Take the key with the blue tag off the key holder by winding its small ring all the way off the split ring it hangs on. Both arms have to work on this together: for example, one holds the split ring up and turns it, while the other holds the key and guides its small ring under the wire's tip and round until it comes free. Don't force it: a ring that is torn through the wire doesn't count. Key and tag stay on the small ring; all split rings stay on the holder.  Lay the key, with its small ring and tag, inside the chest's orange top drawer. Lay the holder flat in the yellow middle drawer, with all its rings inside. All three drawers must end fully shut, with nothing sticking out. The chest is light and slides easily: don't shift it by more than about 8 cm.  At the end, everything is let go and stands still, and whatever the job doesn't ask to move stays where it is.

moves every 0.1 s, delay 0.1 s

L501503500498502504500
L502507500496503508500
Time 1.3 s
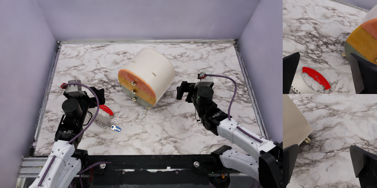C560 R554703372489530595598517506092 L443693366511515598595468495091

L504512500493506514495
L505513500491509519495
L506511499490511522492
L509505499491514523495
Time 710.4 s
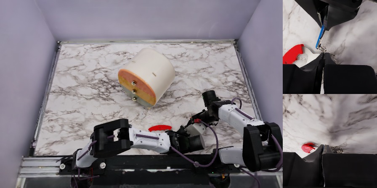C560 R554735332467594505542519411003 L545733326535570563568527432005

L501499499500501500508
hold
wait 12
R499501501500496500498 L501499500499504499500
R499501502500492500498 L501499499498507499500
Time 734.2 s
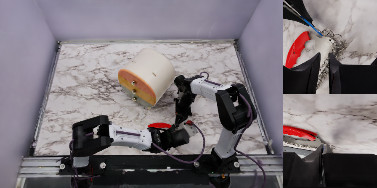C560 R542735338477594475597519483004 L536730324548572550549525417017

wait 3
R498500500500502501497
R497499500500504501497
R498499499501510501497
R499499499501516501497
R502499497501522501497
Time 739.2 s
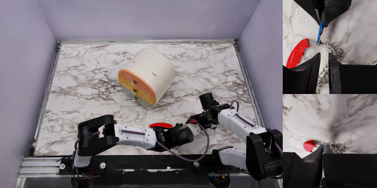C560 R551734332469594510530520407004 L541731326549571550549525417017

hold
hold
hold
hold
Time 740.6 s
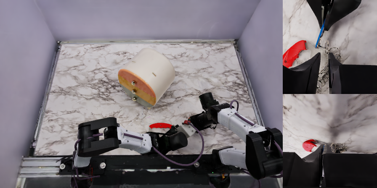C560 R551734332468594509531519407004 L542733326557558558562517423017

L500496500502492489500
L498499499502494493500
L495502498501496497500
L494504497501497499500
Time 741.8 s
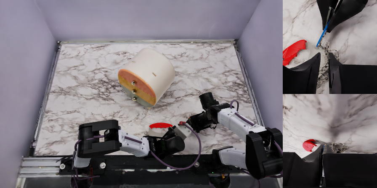C560 R551734332468594509531519407004 L542732326558550564569512429017

L500501499500501500500
L501501499499502500500
L501501499499504499500
L501501499499505499500
L502501500498507499500
L503499500498507499500
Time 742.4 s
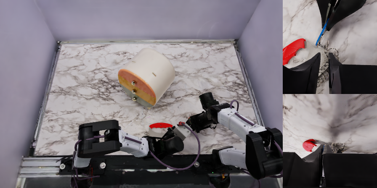C560 R551734332468594509531519407004 L541733325559550563568511428017

L505498500499508499500
L503498502499508499500
L503500503499507499500
L504502504499507500500
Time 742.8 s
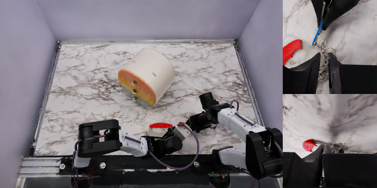C560 R551734332468594509531519407004 L542733325563550560565509424017

L505503504499505500500
L505504505500504501500
L504504504500503501500
L502504504500503502500
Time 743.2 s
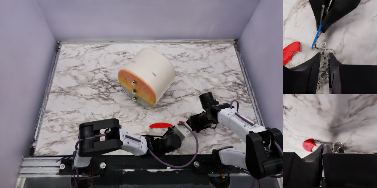C560 R551734332468594509531519407004 L543734325565549558563507423017

L501504503500503502500
L500504503500503503500
L500504503500503503500
L500504503500503503500
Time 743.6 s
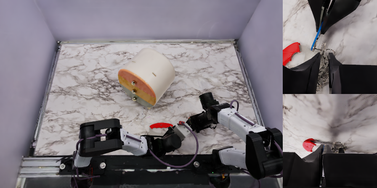C560 R551734332468594509531519407004 L544734326566548558563507423017

L499504503500502503500
L499503502
L499503501
L498503501
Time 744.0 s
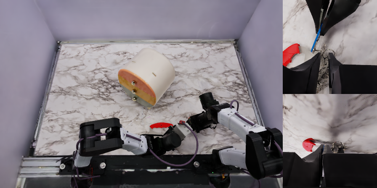C560 R551734332468594509531519407004 L544734326567549556561507421017

L498503500
L497503500
L497503500
L497503500
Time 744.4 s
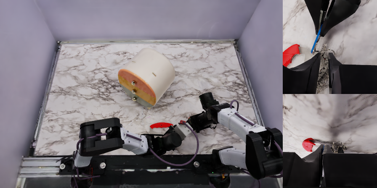C560 R551734332468594509531519407004 L544734326567549556561508421017

L497503500
L497503500
L497503499
L497503499
L498503499
L497503499
L498503499
L498503499
L498503499
L498503499
L498503499
R502500500 L498503499
R504500501 L498503500
R505500501 L498502500
R506500502 L498502500
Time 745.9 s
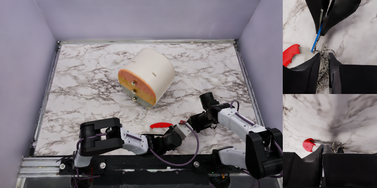C560 R552734332468594509530519407004 L544734326566549556561508421017

R505500501 L499502500
R504499501
R502499501
hold
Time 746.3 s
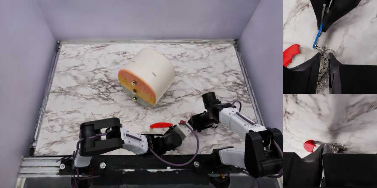C560 R553734333468594509530519406004 L544734326566549556561508421017

hold
hold
R501499501
R501499502
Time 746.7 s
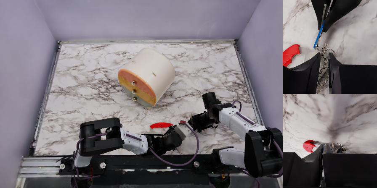C560 R553735332468594509530519407004 L544734326566549556561508421017

R501499502 L499502500
R500499502
hold
hold
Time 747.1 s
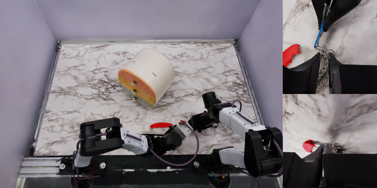C560 R553734333468594509531519407004 L544734326566549556561508421017

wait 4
R502500501
R503500502
R504501502
R504501502
R504501501
R504501501
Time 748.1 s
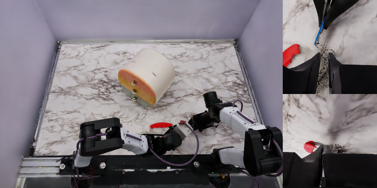C560 R555735333468594509530519407004 L544734326566549556561508421017

R503501501
R502501501
hold
hold
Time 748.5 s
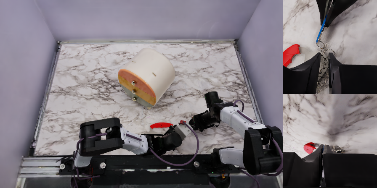C560 R556735333468594509530519407004 L544734326566549556561508421017

hold
hold
hold
hold
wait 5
